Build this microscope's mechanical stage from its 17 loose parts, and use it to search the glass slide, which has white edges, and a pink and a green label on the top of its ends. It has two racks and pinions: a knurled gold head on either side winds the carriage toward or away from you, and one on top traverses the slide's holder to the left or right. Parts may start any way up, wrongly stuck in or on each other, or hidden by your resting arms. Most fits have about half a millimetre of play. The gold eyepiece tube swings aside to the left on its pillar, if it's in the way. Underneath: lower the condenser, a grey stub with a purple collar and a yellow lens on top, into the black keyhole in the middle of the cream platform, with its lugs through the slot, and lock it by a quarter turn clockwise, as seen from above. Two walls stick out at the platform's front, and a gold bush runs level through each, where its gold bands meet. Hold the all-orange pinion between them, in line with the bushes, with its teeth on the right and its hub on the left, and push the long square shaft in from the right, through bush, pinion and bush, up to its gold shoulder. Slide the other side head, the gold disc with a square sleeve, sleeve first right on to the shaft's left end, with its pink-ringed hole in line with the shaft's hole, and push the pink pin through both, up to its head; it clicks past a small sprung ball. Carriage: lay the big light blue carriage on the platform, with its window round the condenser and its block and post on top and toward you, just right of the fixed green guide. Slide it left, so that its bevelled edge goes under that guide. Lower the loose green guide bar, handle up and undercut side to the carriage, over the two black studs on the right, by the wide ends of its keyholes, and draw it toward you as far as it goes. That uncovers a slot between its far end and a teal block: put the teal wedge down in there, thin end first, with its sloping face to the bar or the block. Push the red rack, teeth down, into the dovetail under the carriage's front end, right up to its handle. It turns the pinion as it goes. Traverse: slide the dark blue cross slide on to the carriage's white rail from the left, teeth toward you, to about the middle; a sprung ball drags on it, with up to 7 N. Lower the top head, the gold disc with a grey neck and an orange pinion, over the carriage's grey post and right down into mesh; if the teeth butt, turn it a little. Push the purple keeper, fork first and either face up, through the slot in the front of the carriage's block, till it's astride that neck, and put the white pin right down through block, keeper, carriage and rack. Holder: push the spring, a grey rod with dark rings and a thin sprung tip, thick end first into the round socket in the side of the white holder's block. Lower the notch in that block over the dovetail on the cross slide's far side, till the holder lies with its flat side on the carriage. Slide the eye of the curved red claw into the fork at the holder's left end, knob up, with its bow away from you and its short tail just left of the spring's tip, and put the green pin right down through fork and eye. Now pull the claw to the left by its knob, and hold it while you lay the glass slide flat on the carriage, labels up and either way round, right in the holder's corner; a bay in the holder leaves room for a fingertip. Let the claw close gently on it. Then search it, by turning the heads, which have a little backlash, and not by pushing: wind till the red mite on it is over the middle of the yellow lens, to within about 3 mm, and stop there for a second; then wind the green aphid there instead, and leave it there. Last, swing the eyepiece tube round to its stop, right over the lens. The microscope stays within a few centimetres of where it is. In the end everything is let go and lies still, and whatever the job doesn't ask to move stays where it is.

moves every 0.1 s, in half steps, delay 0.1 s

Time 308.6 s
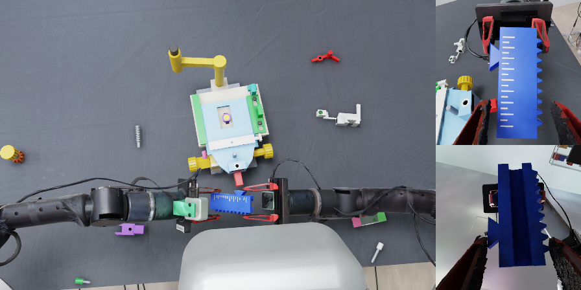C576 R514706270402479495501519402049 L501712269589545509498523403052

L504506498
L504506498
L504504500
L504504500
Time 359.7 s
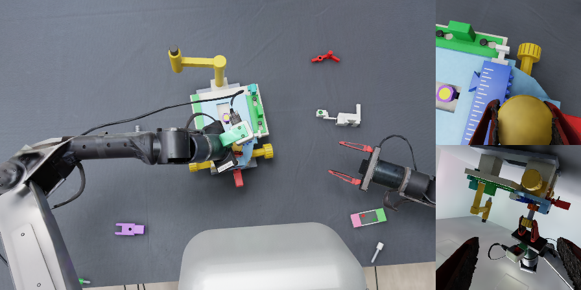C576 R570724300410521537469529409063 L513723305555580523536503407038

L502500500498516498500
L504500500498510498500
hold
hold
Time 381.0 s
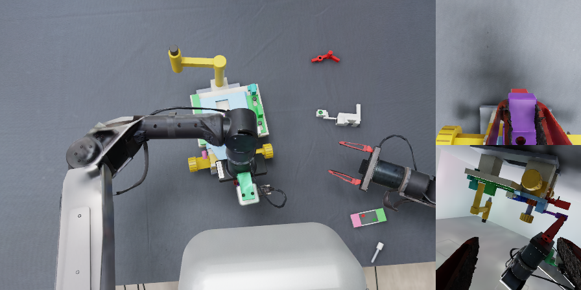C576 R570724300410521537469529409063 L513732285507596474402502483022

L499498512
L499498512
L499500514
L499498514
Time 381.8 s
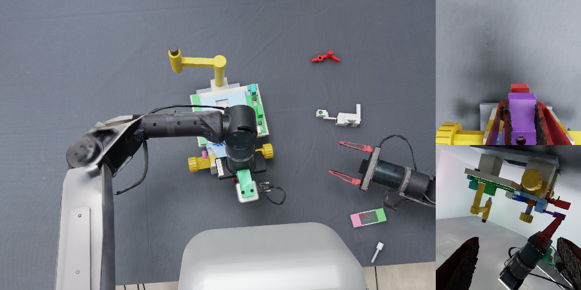C576 R570724300410521537469529409063 L513732286507596474402502483022

L499500510
L499498510
L499498510
L499498508
L499500508
L500500506
L500500504
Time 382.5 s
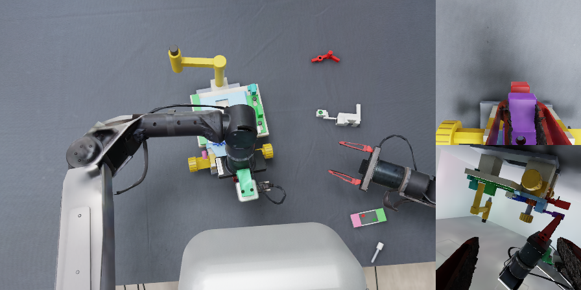C576 R570724300410521537469529409063 L513732287507596474402502483022

L500500504
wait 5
L500500502
L500500504
L500500506
L500500506
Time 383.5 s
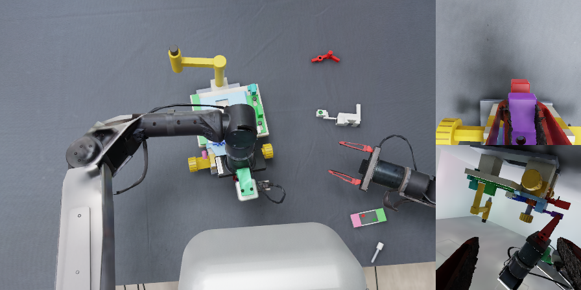C576 R570724300410521537469529409063 L513732287507597475402502483022

L500500506
L500500506
L500500504
L500500502
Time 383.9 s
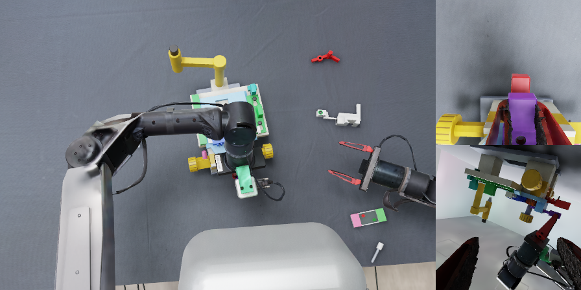C576 R570724300410521537469529409063 L512732289507597475402503483022

hold
hold
L502500496
L502500496
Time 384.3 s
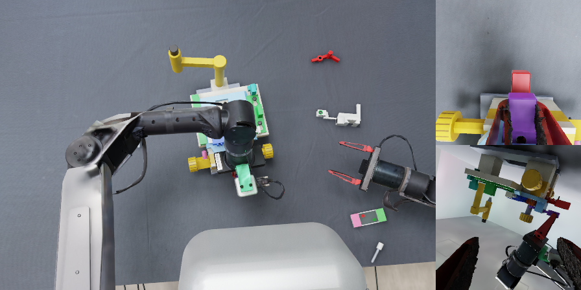C576 R570724300410521537469529409063 L512732290507597476402503482022

L502500494
L502500494
L500500494
L500500496
L500500496
L500500496
L500500496
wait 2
L498500500
L498500502
L500500504
L500500506
L498500506
hold
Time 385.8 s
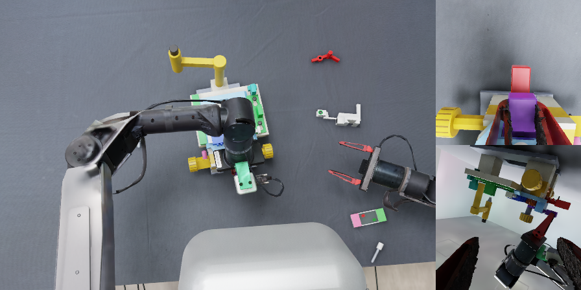C576 R570724300410521537469529409063 L512732291507597476402503482022

L498502502
L498502502
L498502504
hold
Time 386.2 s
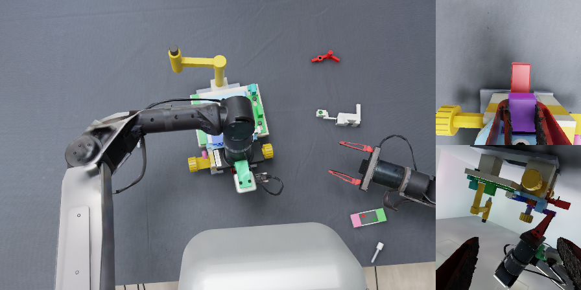C576 R570724300410521537469529409063 L512732292507597476402503482022

L498502504
hold
L498502504
L498502506
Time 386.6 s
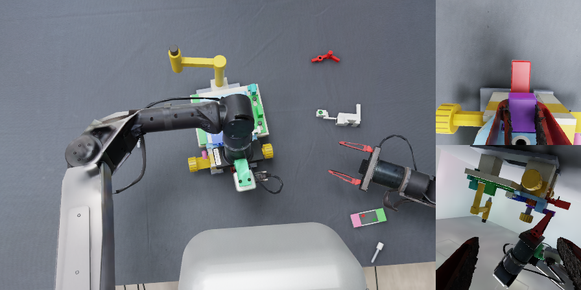C576 R570724300410521537469529409063 L512732292507597475402503482022

L498502506
L498502504
L498502504
L498502504
L498502504
L498502504
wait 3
L500500502502500500534
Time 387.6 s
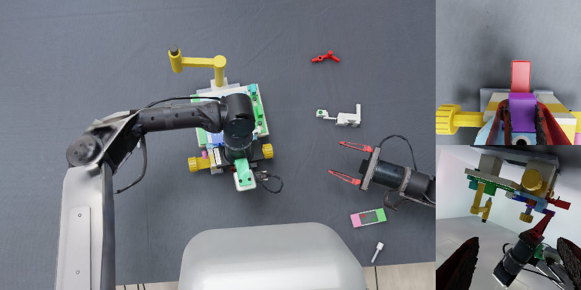C576 R570724300410521537469529409063 L512732292507597475402503483022

L500500502502500500534
L501498490496500500522
L501498490496500500505
L503498492
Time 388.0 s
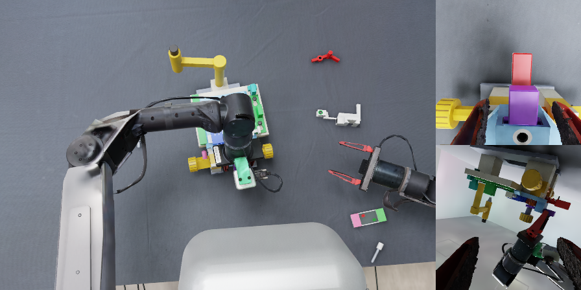C576 R570724300410521537469529409063 L512732294507597477402503482055

L500500496
hold
L500488500
L500476502
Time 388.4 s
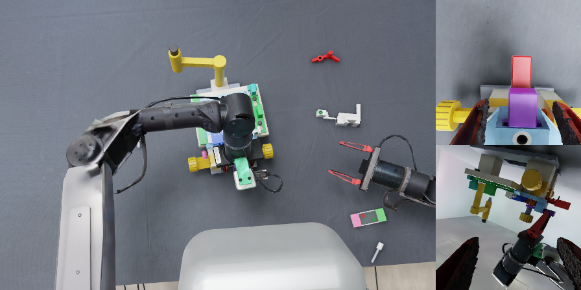C576 R570724300410521537469529409063 L512732293507597476402503482055

L499468508
L497466510
L497468510
L497468510
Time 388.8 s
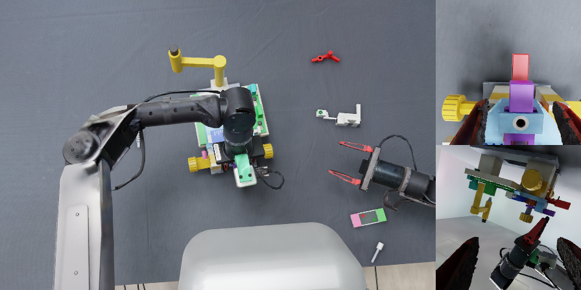C576 R570724300410521537469529409063 L512727294507597476402503482055

L497470508
L498482506
L498492504
hold
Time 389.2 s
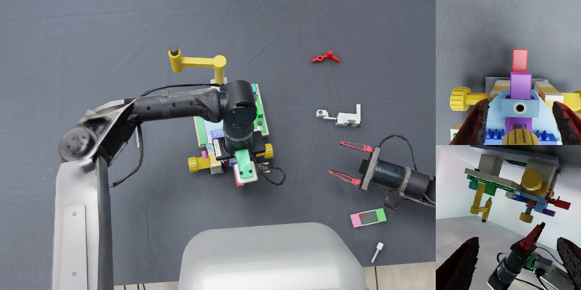C576 R570724300410521537469529409063 L512722295507597476402503482055

hold
L486500499498496500500
L451502489498484502500
L411506476500472504500
L386506466500464504500
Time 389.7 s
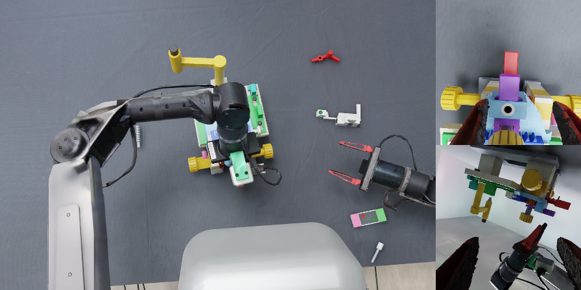C576 R570724300410521537469529409063 L505722292508597476404501473055

L388506464500466504500
L418506472500476502500
L461506487500488500500
L490506497
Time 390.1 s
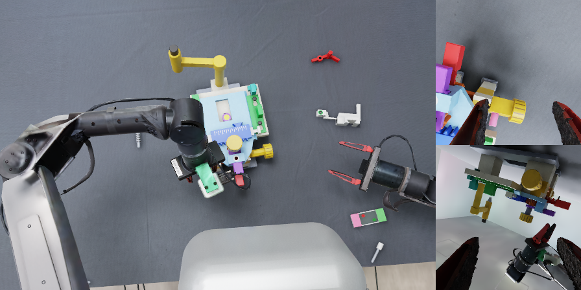C576 R570724300410521537469529409063 L489722287510597477409499458055

L502506498
L502504498
L502504498
L502504498
L502504498
hold
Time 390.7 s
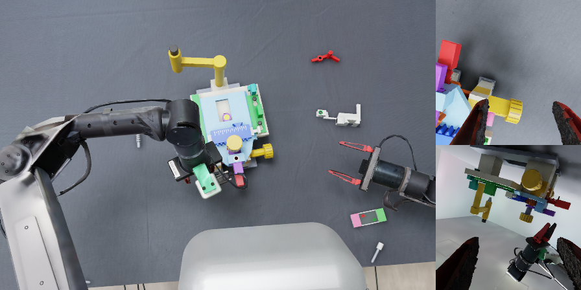C576 R570724300410521537469529409063 L489722286510597477410499457055

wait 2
L493502512500498500500
L471506540500488502500
L439510576500476504500
L401514603500466506500
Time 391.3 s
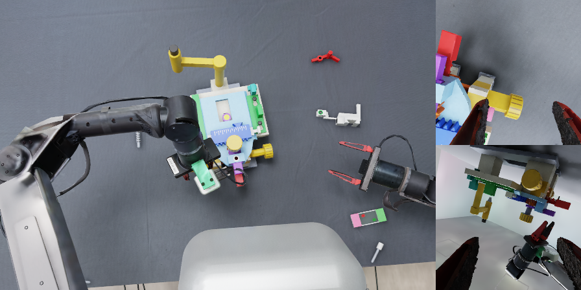C576 R570724300410521537469529409063 L487723291511597478412499453055

L366514615500460506500
L340514611497456508500
L329510594497454508500
L337506573498460506500
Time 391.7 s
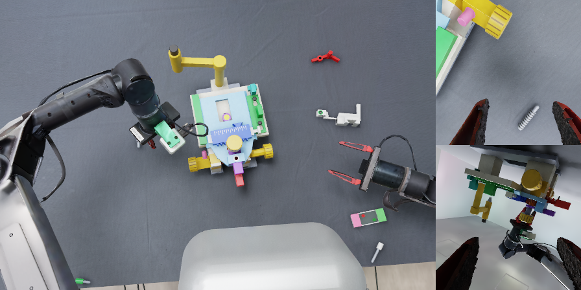C576 R570724300410521537469529409063 L462727312512597481426496433055

L364502547500468504500
L410498526500478502500
L457496511500490500500
L488494503
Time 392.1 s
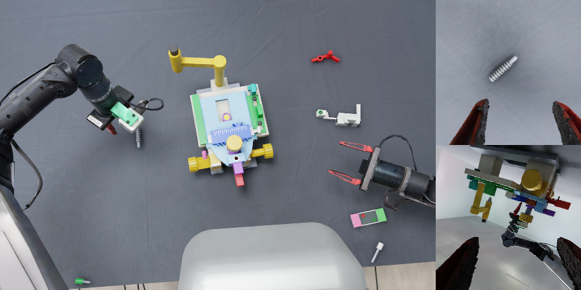C576 R570724300410521537469529409063 L440728320513598483440494420055

L498494502
L500494502
L500494502
L498494502
L498496502
hold
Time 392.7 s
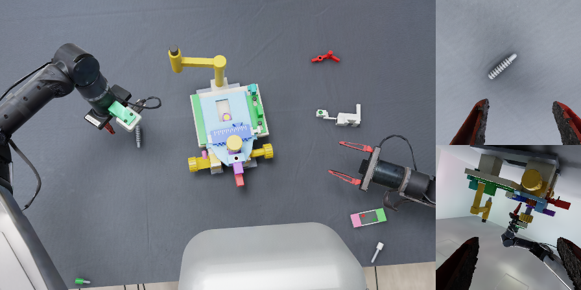C576 R570724300410521537469529409063 L439728321513598483441494420055

hold
R500500500502498498500
R500498498508496499500
R498494496516494497500
R496492494524490496500
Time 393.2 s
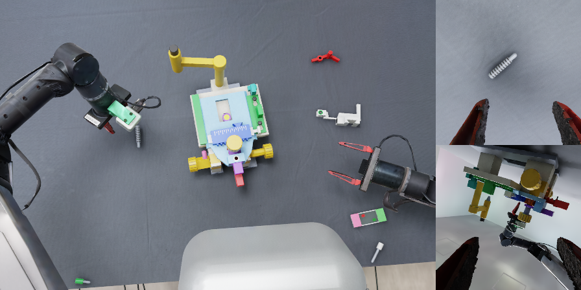C576 R570724299409520537471532410063 L439728321514598483441494420055

R495490492530486494500
R495490490537482493500
R493488487545480491500
R493486483551478491500
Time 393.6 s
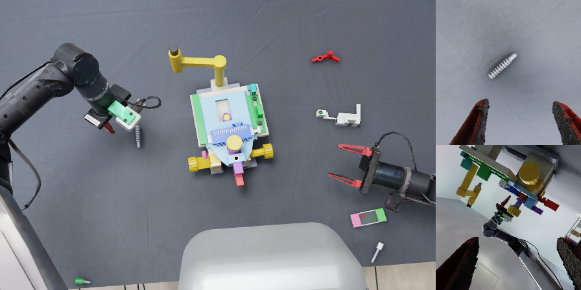C576 R569722297406517531483554418063 L439728321514598483441494420055

R494488477555476492500
R496490476561474490500
R496494472563470490500
R498496466567468493500
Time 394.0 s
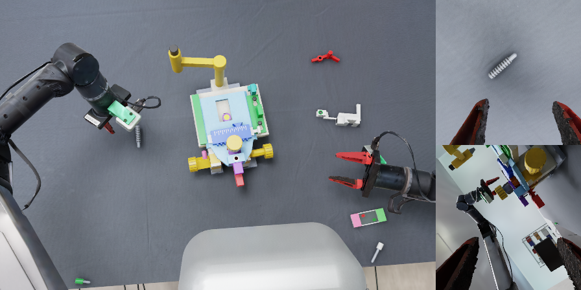C576 R568720291403513519500584445063 L439728321514598483441494420055

R501500462569466493500
R505506460571464493500
R509510459573462495500
R513514457570462497500
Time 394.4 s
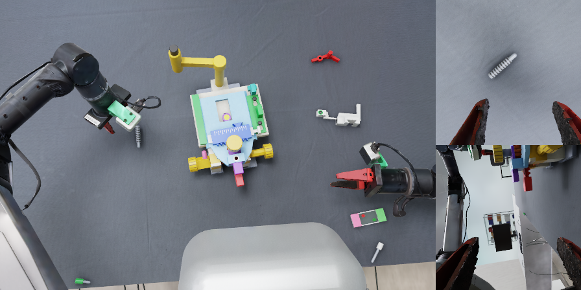C576 R568720282401513500513599496063 L439728321514598483441494420055

R517520455570460499500
R523524455570456501500
R529530456568454501500
R533532458566454503500
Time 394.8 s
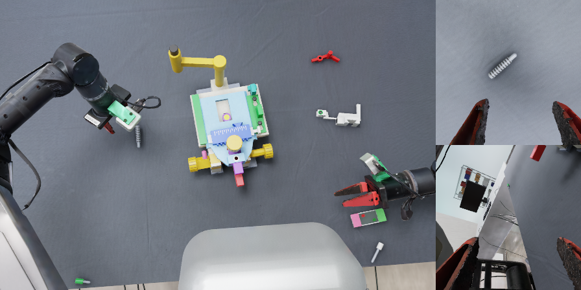C576 R572724271404519478506587549063 L439728321514598483441494420055

R539534461564454504500
R543536465560452506500
R548538469554452506500
R550538473550452505500
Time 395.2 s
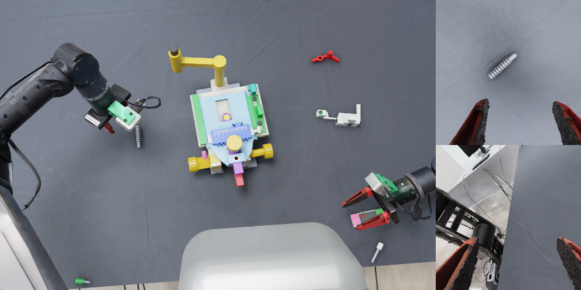C576 R580732262415530457479556580063 L439728321514598483441494420055

R554536478548452507500
R555534482542452507500
R555532486538454507500
R553530490534456506500
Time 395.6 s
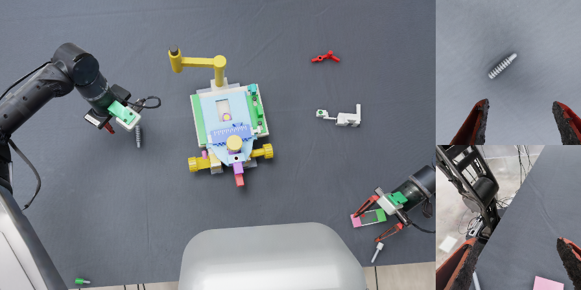C576 R591739257431542441448527581063 L439728321514598483441494420055

R553526492528460506500
R550524495524464506500
R546520497520466505500
R542516499516470503500
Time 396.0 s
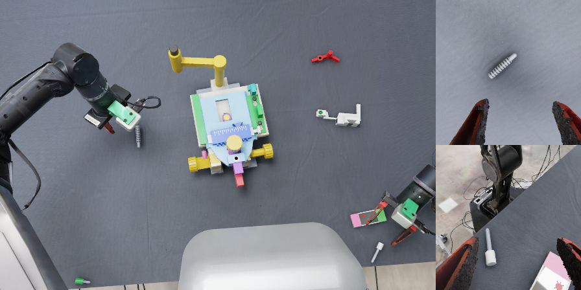C576 R603745254448552432423507564063 L439728321514598483441494420055

R536514502514476503500
R530510504510480503500
R522506504506486500500
R512504503504492500500
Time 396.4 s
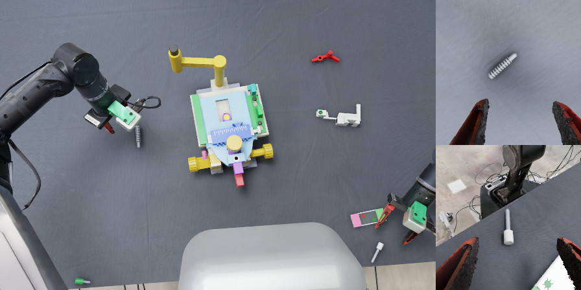C576 R608747254456556429415501553063 L439728321514598483441494420055

R508502503
R506502502
R504502502
R504502502
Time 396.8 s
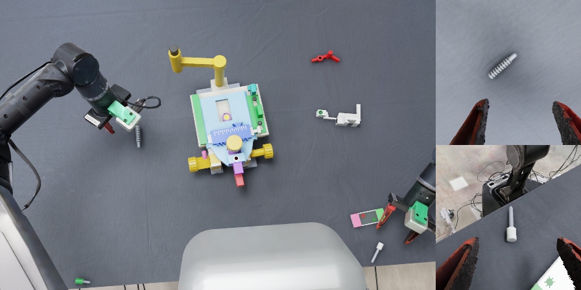C576 R609747254458556429414500551063 L439728321514598483441494420055

R504502502
hold
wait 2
R491524485
R477570454500498500500
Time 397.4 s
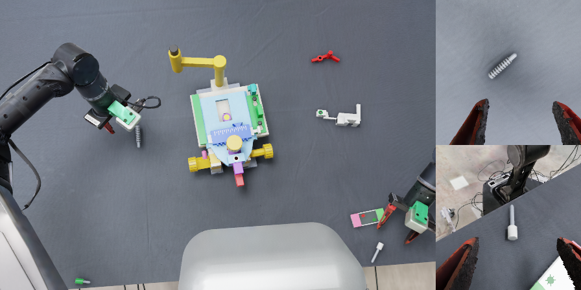C576 R609748255458557429414501551063 L439728321514598483441494420055

R470582438
R477546454
R489512481
R496502496
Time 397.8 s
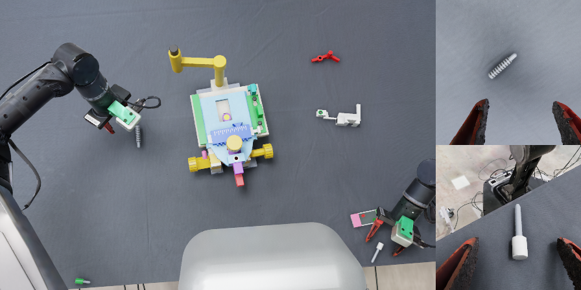C576 R606759247459557428413501550063 L439728321514598483441494420056

hold
hold
hold
R498500498500500500460
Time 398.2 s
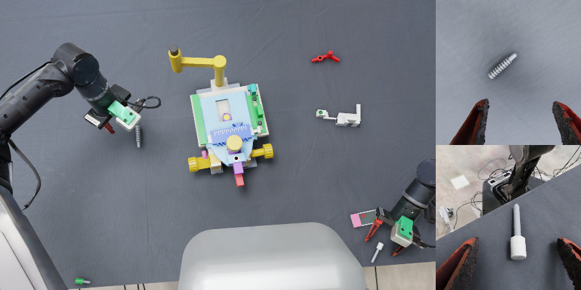C576 R606759247459557429414501550063 L439728321514598483441494420056

R500500498500500500460
R500500500500500500460
R500500500500500500470
R500500500500500500483
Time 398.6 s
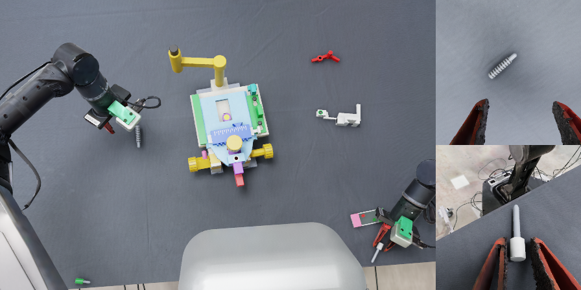C576 R605759247459557429413500550014 L439728321514598483441494420056

R500500500500500500489
R500500500500500500490
R500500500500500500490
R502488500
R502476502
R502468502
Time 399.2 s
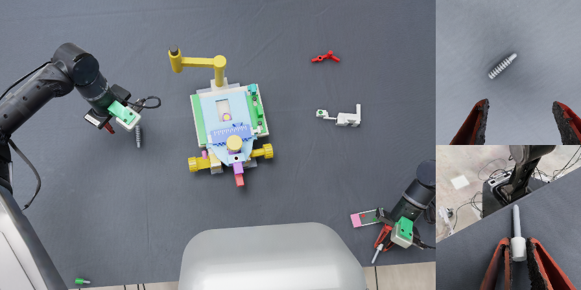C576 R605758246459557429413500550011 L439728321514598483441494420056

R504466504
R504464502
R504476502
R502488502
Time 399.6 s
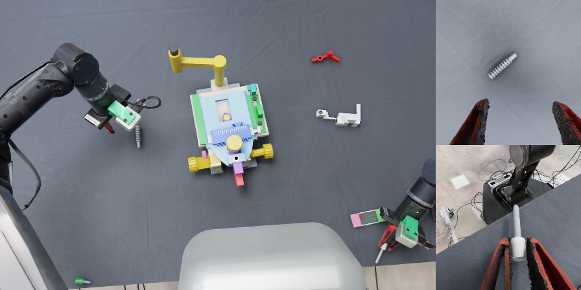C576 R606752247459557429413500550011 L439728321514598483441494420056

R500496502
R498496502
hold
hold
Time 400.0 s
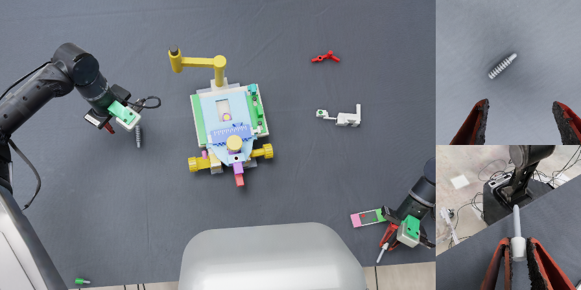C576 R606752247459557429414500550011 L439728321514598483441494420056

hold
R496500504502498498490
R481504513506488498490
R460508529514474501490
R433510545524462504490
R411506564534452504490
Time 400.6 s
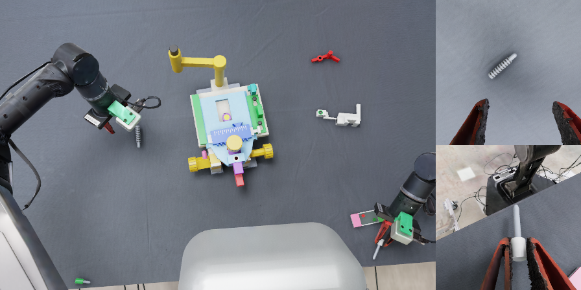C576 R602752251468562429409499541011 L439728321514598483441494420056

R394500581544446503490
R377490598554442504490
R358474608562440506490
R342456613569442511490
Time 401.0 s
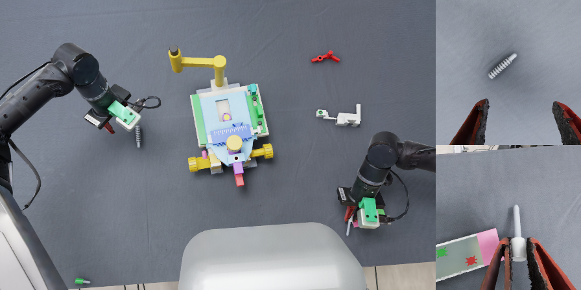C576 R579751270494586450400492499011 L439728321514598483441494420056

R328436610573444513490
R321414598575448517490
R316396581575450523490
R322386558570456525490
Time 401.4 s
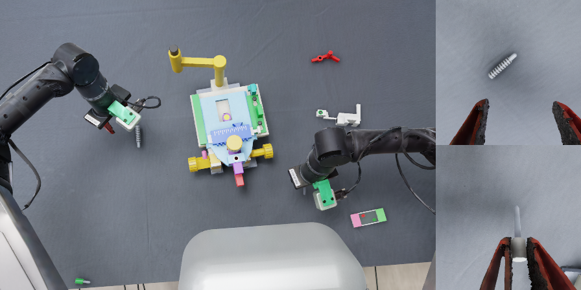C576 R551739289495600492406493465011 L439728321514598483441494420056

R335382533564462527490
R355388510554464528490
R382404496542470525490
R412426490531480518490
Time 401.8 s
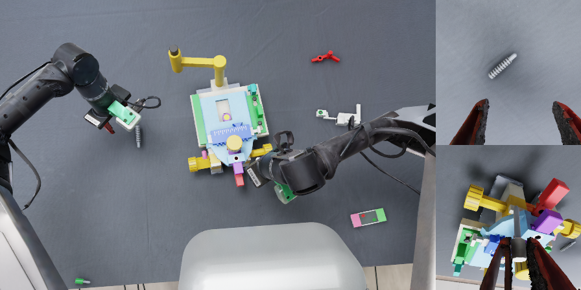C576 R521717296475592530419497442011 L439728321514598483441494420056

R447454490517486511490
R474480492508492505490
R492496497
hold
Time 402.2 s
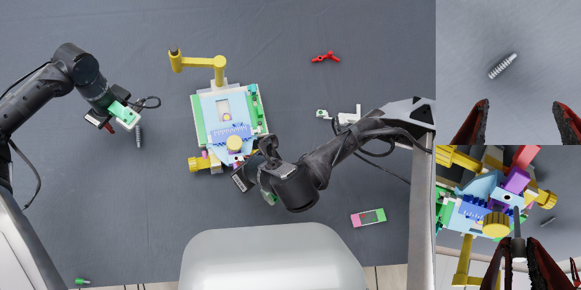C576 R512709295467587538423499436011 L439728321514598483441494420056

hold
hold
R495514512
R492542530
R496556536
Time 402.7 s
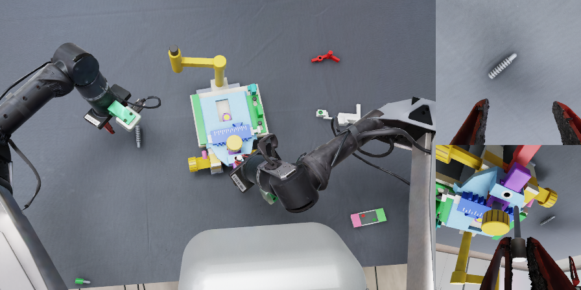C576 R511710296466586539424499435011 L439728321514598483441494420056

R501540520
R504514506
hold
R500500504
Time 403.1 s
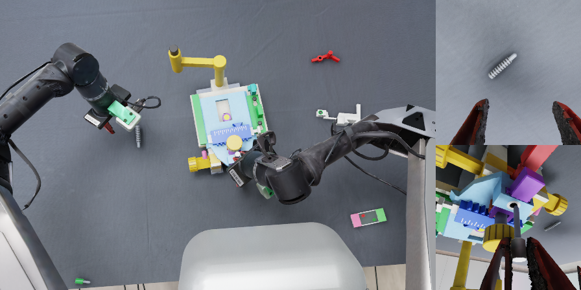C576 R511716299466586538424499435011 L439728321514598483441494420056

R500500504
hold
R500500504
hold
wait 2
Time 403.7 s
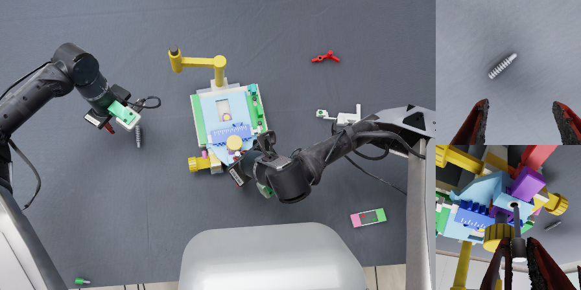C576 R511716299466586538424499435011 L439728321514598483441494420056

hold
R500500502
R498500504
R500500504
R500500502
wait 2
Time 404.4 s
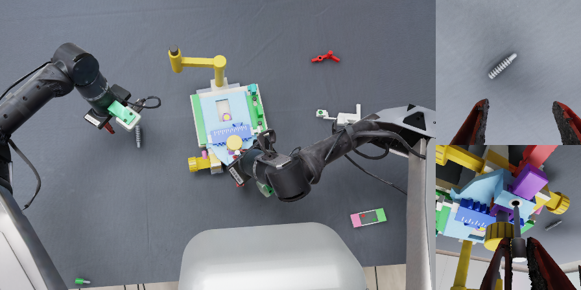C576 R511716300466586538424499435011 L439728321514598483441494420056

hold
R500504500
R500506500
R500508498
R500508496
R500510496
R500508498
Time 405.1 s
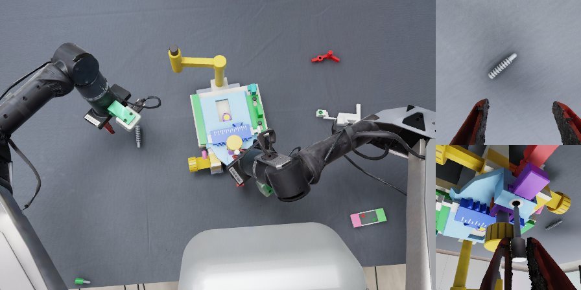C576 R511717300466586538424499435011 L439728321514598483441494420056

R502510498
R502508498
R502510498
R502512498
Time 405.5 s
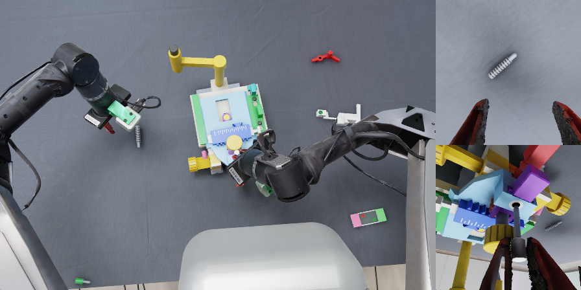C576 R511717300466586538424499435011 L439728321514598483441494420056

R502514498
R502516498500502500490
R502516498
R502516498
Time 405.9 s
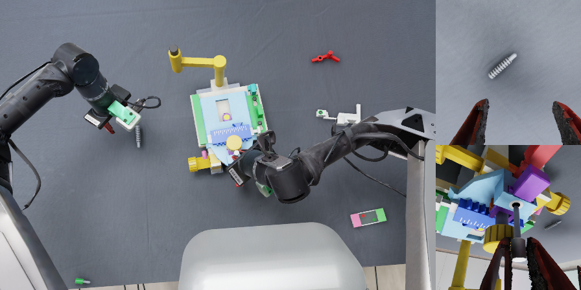C576 R511717300465585539425499434011 L439728321514598483441494420056

R502516498
R502516498
R502516498
R502516498
R502516498
R502516500
R502516498
R502516500
R502516498
R502516498
R502516500
R502516498
R502506498498504498490
R502494498
R502496498
R502496500
